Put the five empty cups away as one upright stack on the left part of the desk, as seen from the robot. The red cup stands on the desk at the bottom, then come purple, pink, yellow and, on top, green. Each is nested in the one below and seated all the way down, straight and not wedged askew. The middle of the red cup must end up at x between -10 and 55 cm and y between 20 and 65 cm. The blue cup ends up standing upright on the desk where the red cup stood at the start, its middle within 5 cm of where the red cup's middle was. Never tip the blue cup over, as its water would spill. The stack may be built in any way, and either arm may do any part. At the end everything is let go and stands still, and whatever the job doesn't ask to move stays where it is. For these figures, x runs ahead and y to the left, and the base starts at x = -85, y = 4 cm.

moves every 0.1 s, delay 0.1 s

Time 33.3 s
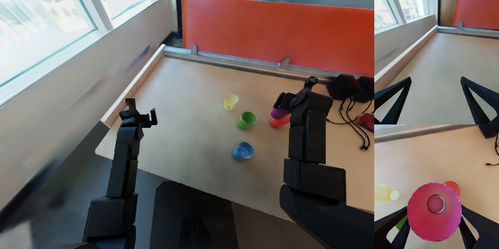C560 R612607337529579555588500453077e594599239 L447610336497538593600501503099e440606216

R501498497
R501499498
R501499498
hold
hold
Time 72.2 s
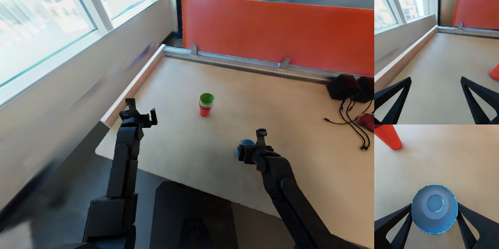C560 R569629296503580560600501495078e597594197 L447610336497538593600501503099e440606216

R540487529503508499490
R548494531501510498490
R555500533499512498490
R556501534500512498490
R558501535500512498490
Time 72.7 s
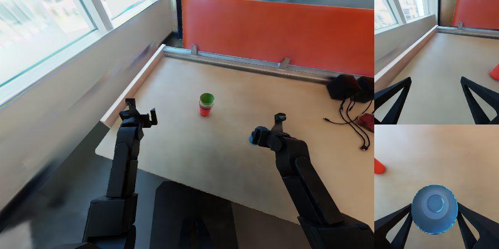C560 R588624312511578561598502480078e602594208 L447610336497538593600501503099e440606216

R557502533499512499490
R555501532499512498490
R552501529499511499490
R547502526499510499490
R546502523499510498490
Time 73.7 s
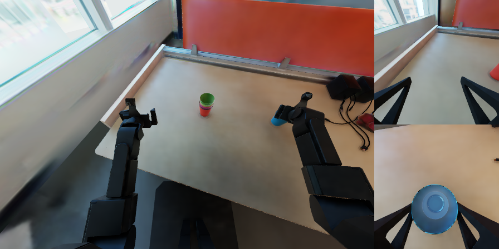C560 R626627339528578556589501455078e609591235 L447610336497538593600501503099e440606216

R510517500
R504514499
R500511499
R498506500
R498502501
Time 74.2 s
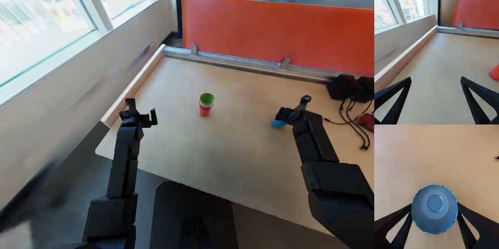C560 R631633339529579555588500453078e609591236 L447610336497538593600501503099e440606216

R498501501
hold
hold
hold
hold
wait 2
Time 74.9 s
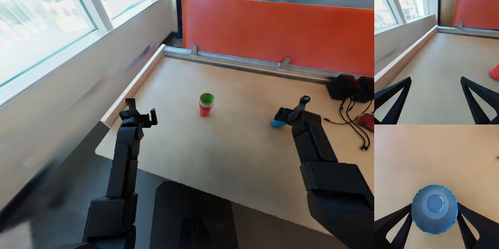C560 R630634339529579555588500453078e608592237 L447610336497538593600501503099e440606216

hold
R500499500500500500523
R500499500500500500523
R500499500500500500517
hold
hold
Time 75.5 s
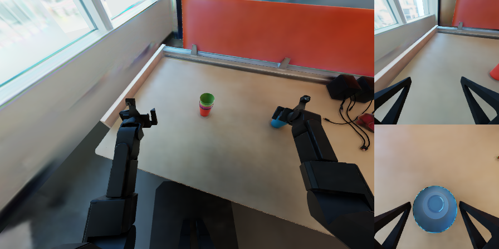C560 R630633340529578555588500453099e608592237 L447610336497538593600501503099e440606216

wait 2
R500492499
R500483499
R500469500
R501461499
R502459492503500497500
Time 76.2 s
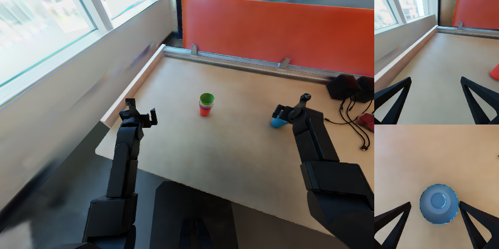C560 R628629339526580553589502454099e609592236 L447610336497538593600501503099e440606216

R500462485503500497500
R494473477
R492479473
R493481477
R495482481
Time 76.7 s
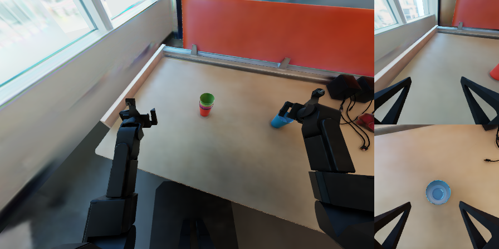C560 R624616332527579555588502453099e610591230 L447610336497538593600501503099e440606216

R499488488
R503493493
R504497496
R505497496
R505497496
R505497496
R504497496
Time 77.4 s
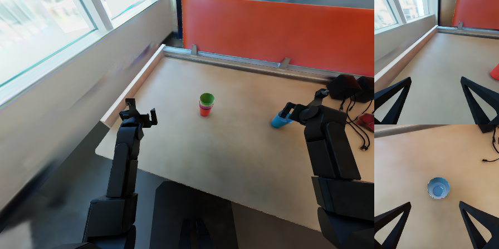C560 R623613329527578556589502454099e610591226 L447610336497538593600501503099e440606216

R502498498
hold
hold
hold
hold
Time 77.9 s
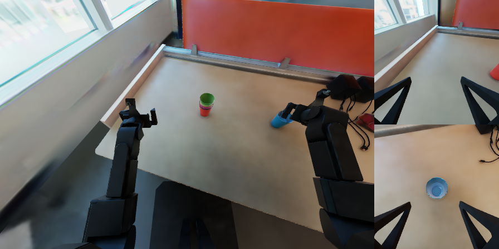C560 R623612328528578556589501454099e611591226 L447610336497538593600501503099e440606216

hold
hold
hold
hold
hold
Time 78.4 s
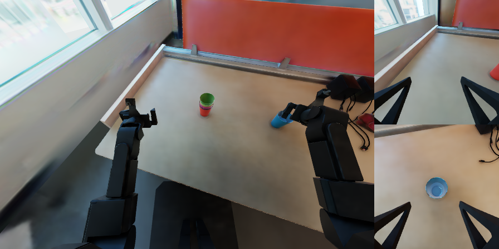C560 R623612328528578556589501454099e611591226 L447610336497538593600501503099e440606216

hold
hold
hold
hold
hold
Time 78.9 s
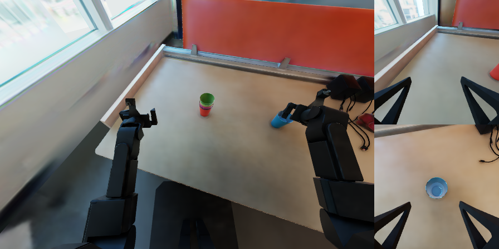C560 R624612328528578556589501454099e611591226 L447610336497538593600501503099e440606216

done
